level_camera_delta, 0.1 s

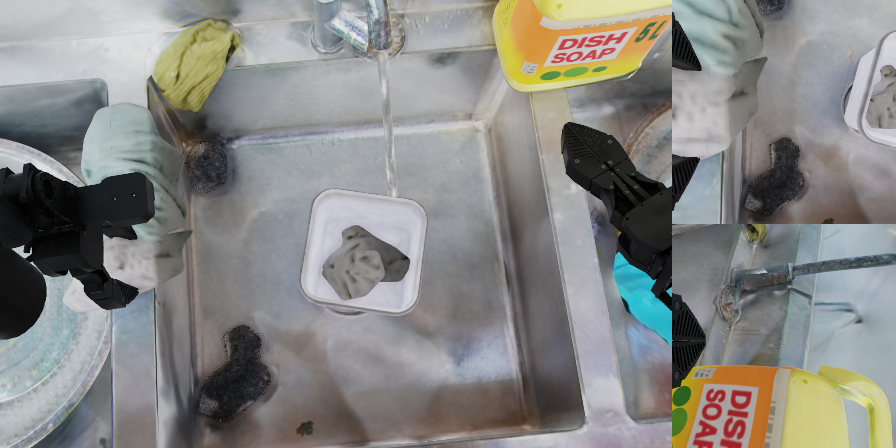R 267 834 345, -49 29 82, 86 0 51, 0. L -261 964 230, 18 98 1, 12 -1 -99, 64. Camera 1229, 0 96 28, 100 0 0

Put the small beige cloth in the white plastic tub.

R500500500 L510455505502500500496
